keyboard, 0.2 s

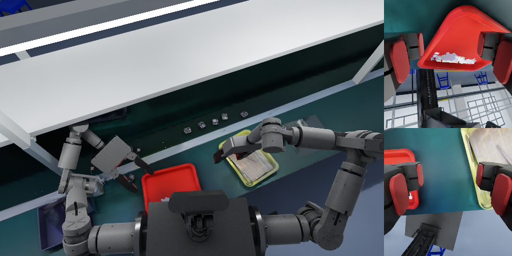R 164 1100 509, -21 96 16, 96 17 22, 106. L -296 1226 435, 59 74 -33, 68 -23 69, 106. Camera 1293, -2 85 53, 100 2 0

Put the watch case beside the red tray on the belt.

L> a28 f14 w26 i1 j4
